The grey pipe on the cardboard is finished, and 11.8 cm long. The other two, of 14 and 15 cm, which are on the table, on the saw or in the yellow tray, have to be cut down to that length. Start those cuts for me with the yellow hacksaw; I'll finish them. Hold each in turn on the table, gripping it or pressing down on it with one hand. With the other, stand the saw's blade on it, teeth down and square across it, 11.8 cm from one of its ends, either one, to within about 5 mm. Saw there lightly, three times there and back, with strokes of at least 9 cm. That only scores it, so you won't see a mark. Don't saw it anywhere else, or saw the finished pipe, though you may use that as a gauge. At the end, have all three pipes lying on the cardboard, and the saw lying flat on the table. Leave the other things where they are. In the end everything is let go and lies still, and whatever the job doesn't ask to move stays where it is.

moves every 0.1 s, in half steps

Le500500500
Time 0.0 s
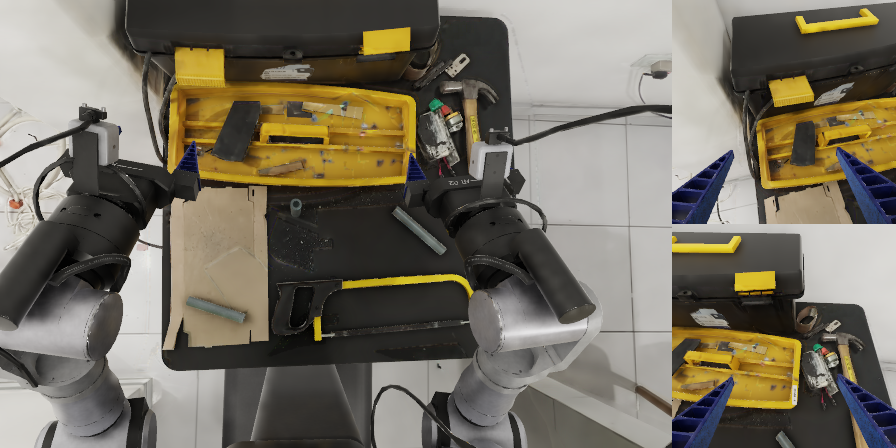C583 R556653288489558581599501513104e562647182 L450649292517555581598498481104e434648186

L502500504e496500502
L505500508500496500500e492498505
L509498513502494502500e489498509
L514498517504494502500e487496509
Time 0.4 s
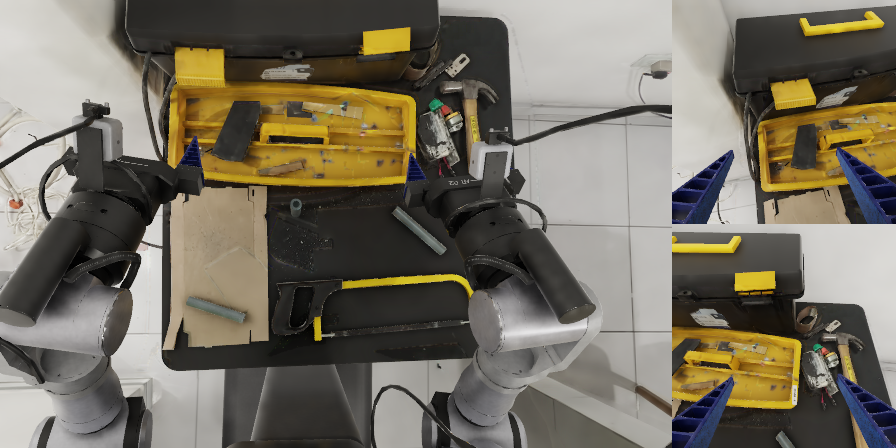C583 R556653288489558581599501513104e562647182 L451649294514555583599498485104e432648187

L516498518504494502500e483496512
L518498518504494502500e482494516
L522496520506494503500e480492518
L524498522508492503500e476492521
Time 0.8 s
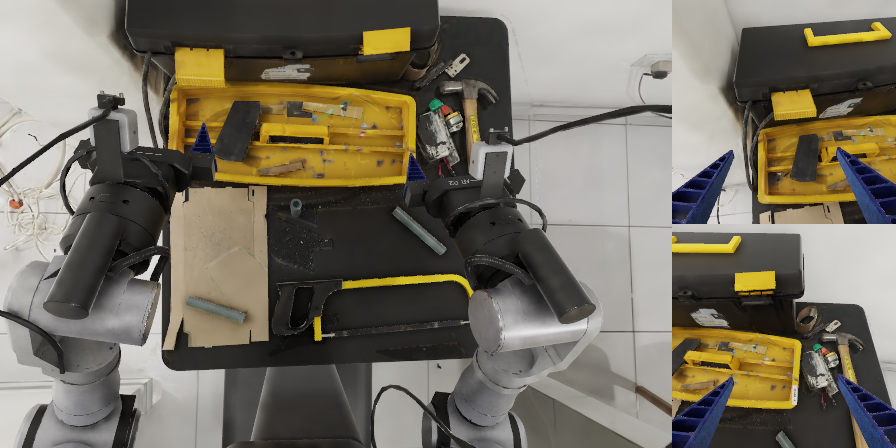C583 R556653288489558581599501513104e562647182 L454648298508551586600500491104e428646190

L530496521510494503500e474490521
L532496521512494503500e472488523
L534494519515496505500e472486523
L540494514517498504500e470486521
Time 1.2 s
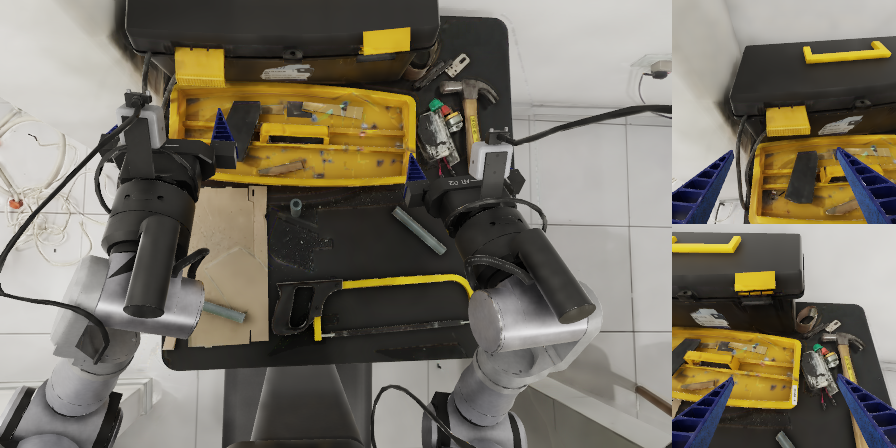C583 R556653288489558581599501513104e562647182 L459647302503544590600502496104e423644193

L543494510521500504500e468484521
L547498505521504504500e466482520
L548502501520508502500e466480520
L550502495522510502500e466478520
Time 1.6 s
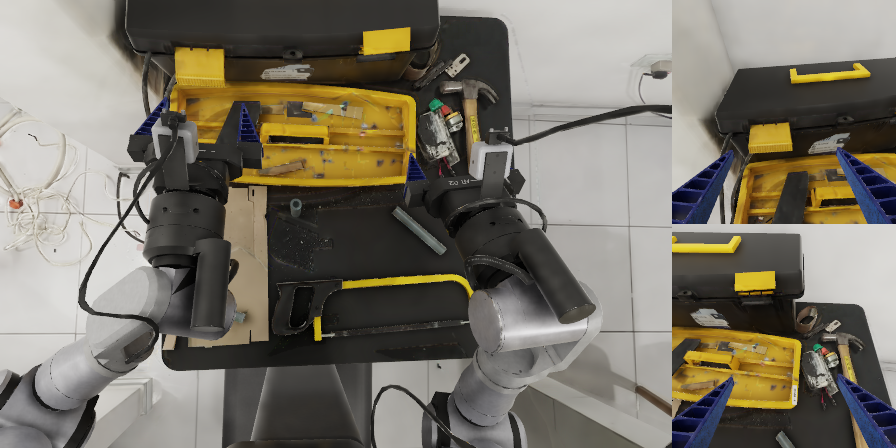C583 R556653288489558581599501513104e562647182 L468645303504527596600503495104e415640198

L551508487522514502500e466476520
L554514478520520502500e466474518
L553522470518522502500e466474518
L552528462516524502500e468472517
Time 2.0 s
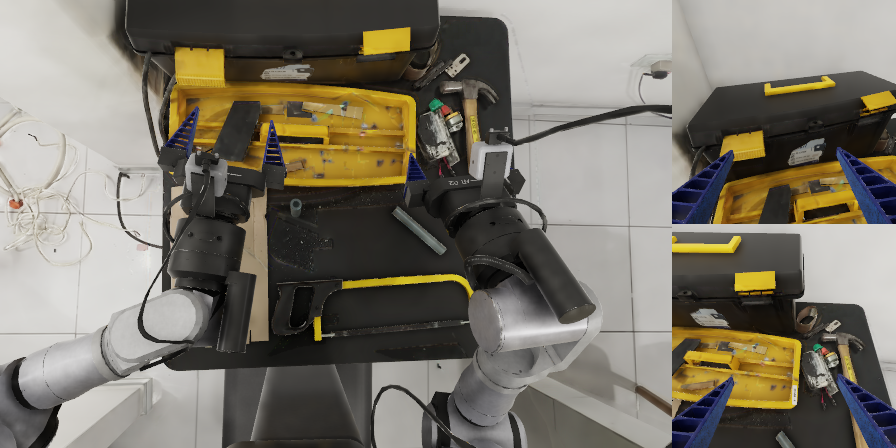C583 R556653288489558581599501513104e562647182 L479647298516512598598504483104e408635202

L550536457512528503500e467472515
L543544449508530501500e467470511
L534550442504532502500e467468511
L528558437500532502500e469468509
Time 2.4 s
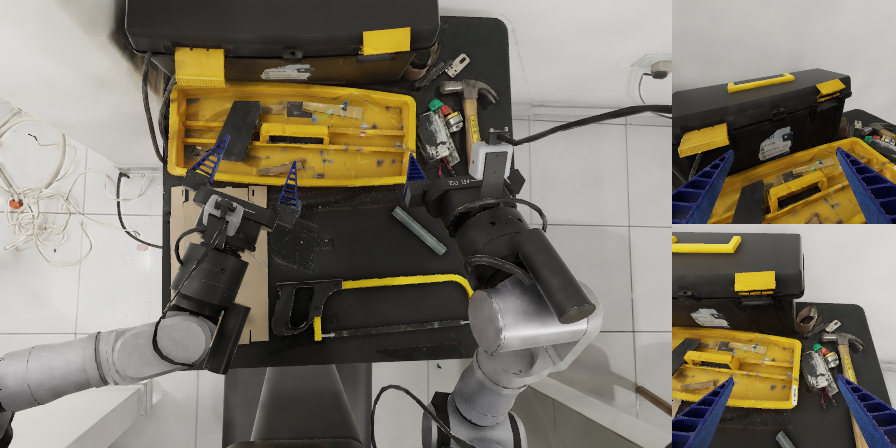C583 R556653288489558581599501513104e562647182 L487656287537506593593505462104e401629204

L519560434498530502500e473470509
L513564430494530505500e475472507
L505564431492528505500e474472505
L497562432490526505500e478472504
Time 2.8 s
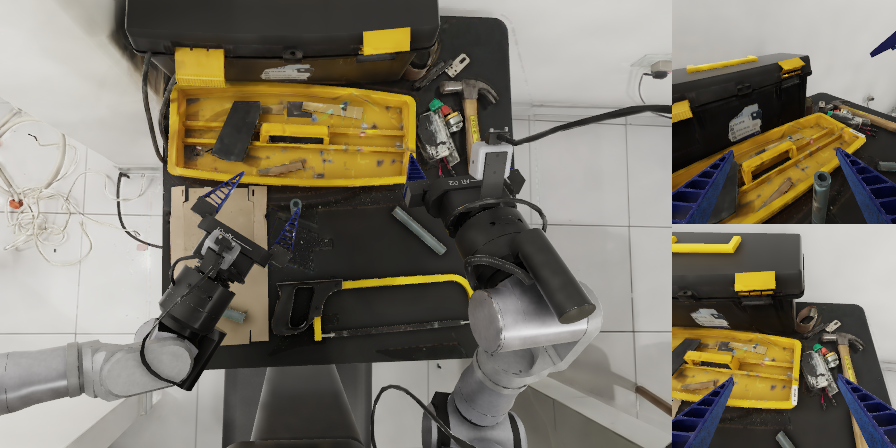C583 R556653288489558581599501513104e562647182 L489668273556510583583504444104e396623205

L491562435488524505500e478474504
L486556439488520505500e482476502
L482550446489518507500e484478502
L483542454488514505500e486480501
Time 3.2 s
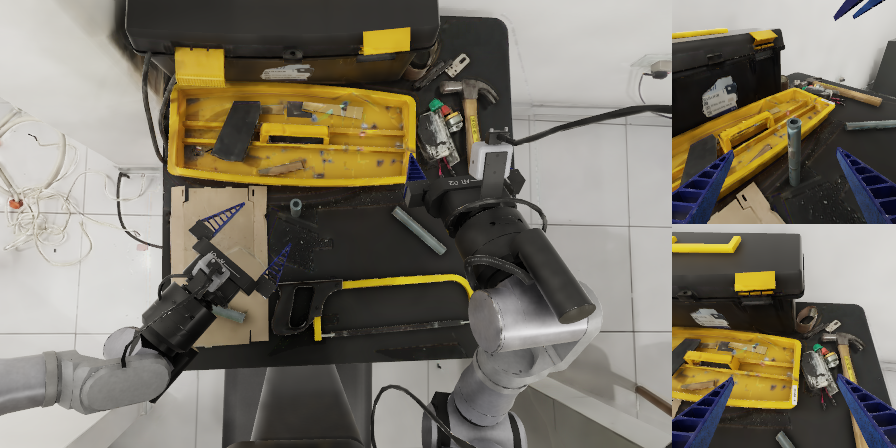C583 R556653288489558581599501513104e562647182 L487678261566518573574502433104e392618206

L484532463490510505500e490486501
L489524471494508503500e492490501
L492514485496506502500e496494500
L495506494e498496500
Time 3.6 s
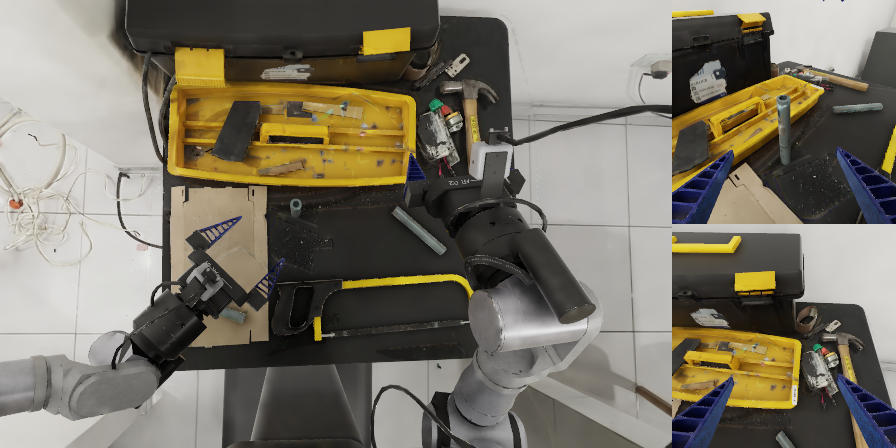C583 R556653288489558581599501513104e562647182 L485683256569523568570500429104e391616206

hold
hold
hold
hold
R507516489496494498460 L507514509500500500460
